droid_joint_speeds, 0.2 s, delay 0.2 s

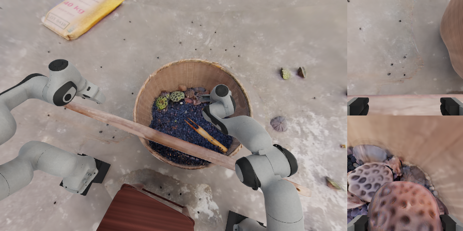R joints 35 56 -6 -74 -8 148 64, 695 -121 287, 34 2 -94, 32 -94 9, 68. L joints -1 -38 0 -158 1 121 44, 337 517 513, 2 1 -100, -1 -100 -1, 78. Camera 67 -46 1310, 38 13 -92, 33 -94 0

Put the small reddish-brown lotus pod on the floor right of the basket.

[0.00, 0.00, 0.00, 0.01, 0.00, -0.02, 0.00, 0.18, 0.00, 0.00, 0.00, 0.00, 0.00, 0.00, 0.00, 0.00]
